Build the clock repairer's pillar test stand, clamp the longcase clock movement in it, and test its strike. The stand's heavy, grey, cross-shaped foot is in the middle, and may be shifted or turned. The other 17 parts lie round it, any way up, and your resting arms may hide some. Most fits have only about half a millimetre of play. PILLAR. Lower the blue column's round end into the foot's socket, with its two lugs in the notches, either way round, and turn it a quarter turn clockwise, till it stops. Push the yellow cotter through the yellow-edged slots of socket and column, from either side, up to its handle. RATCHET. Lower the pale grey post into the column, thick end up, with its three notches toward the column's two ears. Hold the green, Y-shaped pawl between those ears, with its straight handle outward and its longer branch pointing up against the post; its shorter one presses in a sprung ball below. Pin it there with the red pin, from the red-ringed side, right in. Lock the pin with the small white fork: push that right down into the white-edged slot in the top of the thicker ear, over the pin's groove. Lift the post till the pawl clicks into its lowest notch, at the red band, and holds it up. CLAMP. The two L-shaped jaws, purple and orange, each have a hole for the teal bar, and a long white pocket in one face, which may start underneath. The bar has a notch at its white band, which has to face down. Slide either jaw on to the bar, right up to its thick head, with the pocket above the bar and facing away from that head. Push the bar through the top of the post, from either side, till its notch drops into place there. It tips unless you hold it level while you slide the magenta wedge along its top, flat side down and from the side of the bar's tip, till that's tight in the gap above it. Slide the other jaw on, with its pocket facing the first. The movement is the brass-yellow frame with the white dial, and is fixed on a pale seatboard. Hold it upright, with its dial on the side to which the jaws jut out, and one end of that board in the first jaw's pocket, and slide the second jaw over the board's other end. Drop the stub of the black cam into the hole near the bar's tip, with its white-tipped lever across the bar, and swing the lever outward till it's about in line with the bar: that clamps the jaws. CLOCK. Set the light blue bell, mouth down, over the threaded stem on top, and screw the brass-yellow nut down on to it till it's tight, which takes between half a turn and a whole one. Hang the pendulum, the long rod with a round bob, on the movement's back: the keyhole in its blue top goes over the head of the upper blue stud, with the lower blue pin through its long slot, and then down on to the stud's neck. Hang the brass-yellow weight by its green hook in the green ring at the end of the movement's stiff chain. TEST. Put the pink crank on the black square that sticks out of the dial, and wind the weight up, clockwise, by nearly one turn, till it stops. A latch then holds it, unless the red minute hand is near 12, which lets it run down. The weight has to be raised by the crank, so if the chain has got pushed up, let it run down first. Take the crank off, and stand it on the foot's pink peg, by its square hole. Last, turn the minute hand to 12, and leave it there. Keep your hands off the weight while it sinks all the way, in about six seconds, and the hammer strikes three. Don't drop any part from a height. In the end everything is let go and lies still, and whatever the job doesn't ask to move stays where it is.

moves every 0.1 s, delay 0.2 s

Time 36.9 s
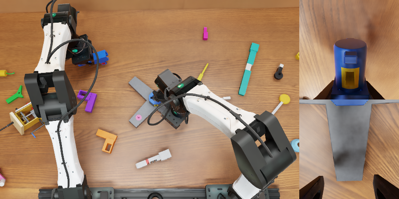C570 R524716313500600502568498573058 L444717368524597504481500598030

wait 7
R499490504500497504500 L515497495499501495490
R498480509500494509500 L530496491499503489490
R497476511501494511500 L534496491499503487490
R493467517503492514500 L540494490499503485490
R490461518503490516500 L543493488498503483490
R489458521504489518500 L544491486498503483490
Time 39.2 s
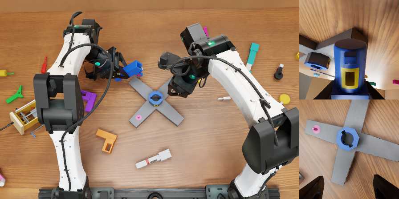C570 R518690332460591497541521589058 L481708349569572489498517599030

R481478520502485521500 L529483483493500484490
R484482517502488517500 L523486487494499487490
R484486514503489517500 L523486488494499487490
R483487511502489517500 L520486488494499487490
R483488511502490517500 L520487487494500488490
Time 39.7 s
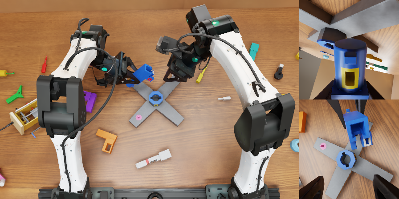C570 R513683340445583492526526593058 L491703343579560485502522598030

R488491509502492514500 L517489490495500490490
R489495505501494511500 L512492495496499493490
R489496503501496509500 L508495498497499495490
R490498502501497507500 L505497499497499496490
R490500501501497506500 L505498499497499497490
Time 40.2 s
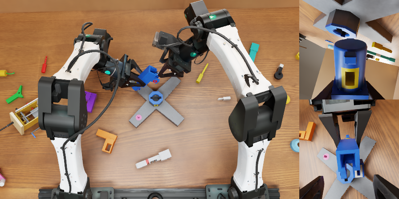C570 R508682343434574486512528595058 L496699339585550483505524597030

R488502501501497506500 L505499500497499497490
R488504500500497506500 L505499499497499498490
R488506499499497505500 L504500500498499498490
R490506497498497504500 L503501499
R492506497498497504500
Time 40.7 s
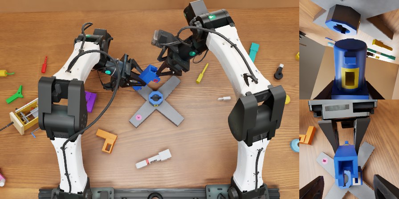C570 R506681344431572487510526596058 L496698339586548483505525597030

R493504497499498503500
R494503498499498503500
R494503497499498503500
R494503497499498503500
R495503497499498503500
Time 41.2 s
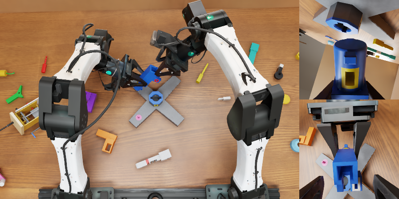C570 R505682344431571486509527596058 L497698339586547483505526596030

R497504497
R499503499
hold
hold
hold
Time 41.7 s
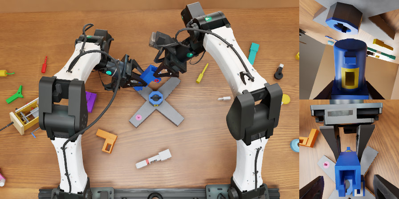C570 R504683343429569484506528596058 L497698339586547483505526596030

hold
R496504499
R493508498
R493508496
R493506495
R494504497
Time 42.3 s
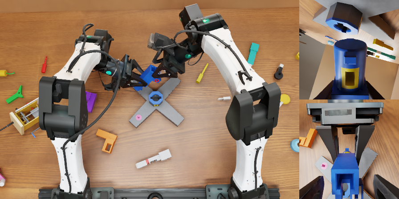C570 R503685343429568484505527596058 L497699339586547483505526596030

R494503497
R495502498
R495501498
R495502498
R497501498
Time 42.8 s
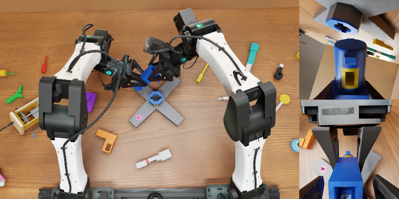C570 R500688342429568484504528596058 L497699339586547483505526596030

R499499498
R500496500
R501495500
R501495501
R501495500
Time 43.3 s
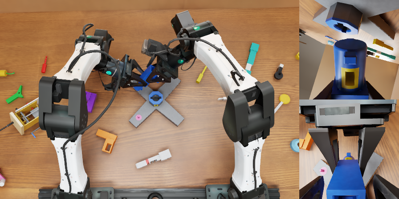C570 R498690341429568483505528596058 L497699339586547483505526596030

R501495500
R501496500
R501496501
R500495500
R500495500
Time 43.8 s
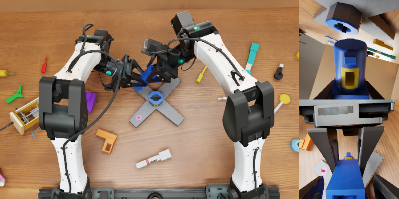C570 R498690342429568483506529595058 L497699339586547483505526596030

R500495500
R500495500
R500495500
R500496500
hold
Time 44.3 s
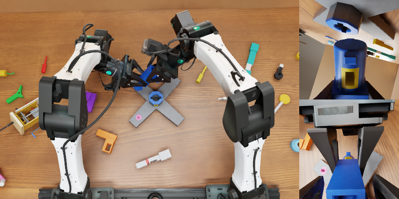C570 R498689342429569484506529596058 L497699339586547483505526596030

hold
hold
hold
R500501500501500500460
R500500500501500500460
R500500499500500499464
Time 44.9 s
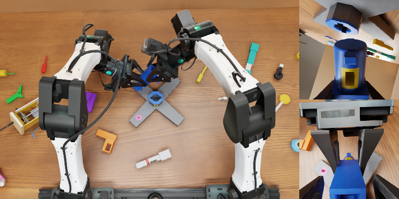C570 R498689342429569485506528596047 L497699339586547483505526596030

R501500500500500499471
R501500500500500499471
R500500500500500499471
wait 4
L499500500500500500514
L499500500500500500514
L499500500500500500512
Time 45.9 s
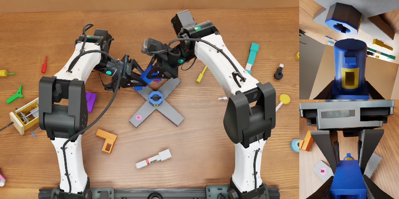C570 R498689342429569485506527596030 L497699339586547483505526596030

R499497501
R499496501
R499496501
R499496501 L498499501
R499497501 L496499501
R499498500 L486493503
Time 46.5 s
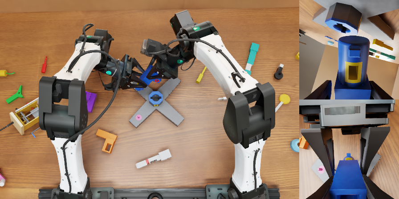C570 R498689342431571486507526596030 L497699339586547483505526596042

L476488506
R502498496502498496490 L468484513504498500500
R505498494505497489490 L464487517506497499500
R508497491509496483490 L465492518509492496500
R507496489513494481490 L467495519512489494500
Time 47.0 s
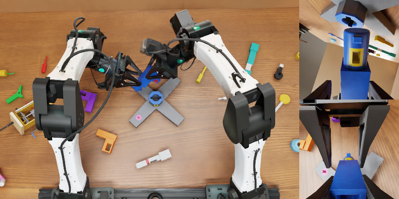C570 R498688341430570484506528596030 L491693339587547482504528596043

R506495493512495486490 L477497512508491495500
R509496493513494485490 L483490506506491494500
R512499490512494482490 L486487507508490493500
R513502487513493479490 L489489504504491494500
R511503487514493479490 L492491502498494496500
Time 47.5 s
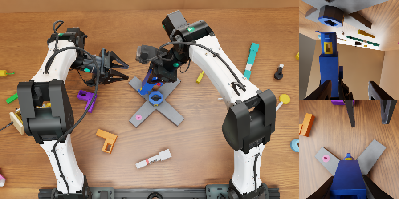C570 R500687336446583487505518598030 L481692344590543498495514599043

R512505492511495484490 L496494500496496497500
R515510492509496483490 L497495501498497498500
R516515492507497482490 L497496501498497499500
R514515492506497484490 L496496501
R511514494504497488490 L496496501
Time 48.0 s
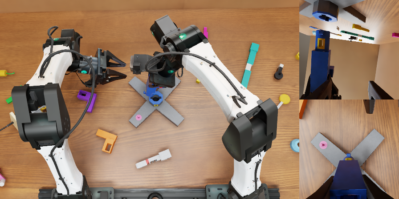C570 R501686332462593497500504600030 L480691345592540504491512599043

R511514497503499492490 L497497501
R511515497502499494490
R509515497501499495490
R506511498502499496490
R506508498502499496490
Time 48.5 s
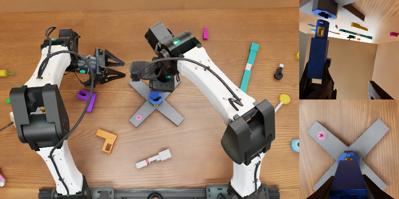C570 R503690331471596498499501600030 L479690345592539505489514598043

R506507498501499496490
R505505498501499497490
R505505498501498497490
R505505498501498497490
R504505498501499497490
R503503498
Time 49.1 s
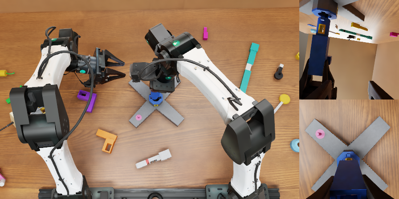C570 R503692331473596499498501600030 L479690345592539505489513598043

hold
hold
hold
hold
hold
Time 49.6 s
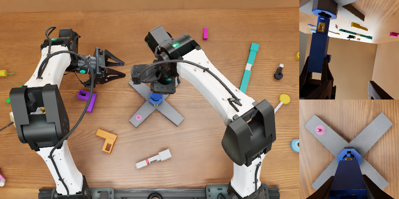C570 R504692330475597499498500600030 L479690345592539505489513598043

hold
R499501500
R499502501
R499502500
R499502500
R499502500
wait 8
R500503500
R500504500
R500505500
R500507499
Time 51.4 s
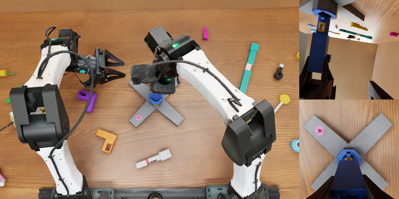C570 R504692330474597500497500600030 L479690345592539505489513598043

R501509498
R502510497
R502508498
R501506498
R501505498
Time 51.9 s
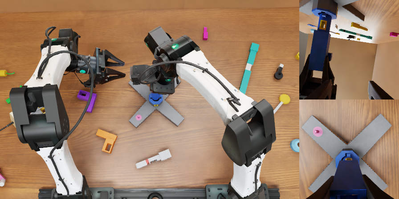C570 R503694331474597500497499600030 L479690345592539505489513598043

R501505498
R501505498
R501505498
R501505498
R501505498
R501505498
R501505498
R501505498
R501505498
R501505499
R501503499
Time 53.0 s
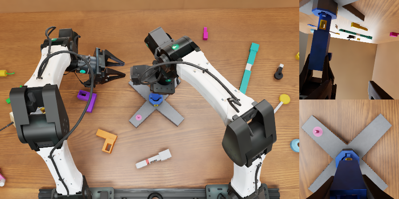C570 R504694331474597501497499600030 L479690345592539505489513598043

R501502499500500500490
R501503498
R501504498499500499490
R502504497
R502504497
R502505496
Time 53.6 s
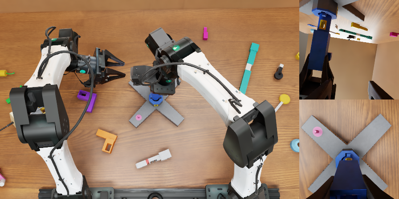C570 R504694331473596501497498600030 L479690345592539505489513598043

R503505495
R503505495
R503505495
R503506496497500498490
R502506497497500498490
R501506498497500498490
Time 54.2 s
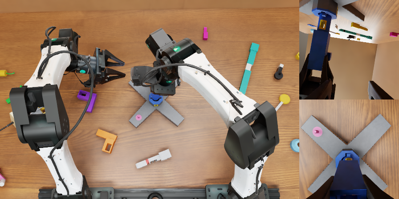C570 R504694330473596502497497600030 L479690345592539505489513598043

R501507499497500498490
R501506499497500498490
R501506499497500498490
R500506500
R500506500
R500506500
R500506500
R500506500
R500506500
R500506500
R500506500
R500506500
R500506500
R500506500
R501500499
R501495499
R501495499
R499493501
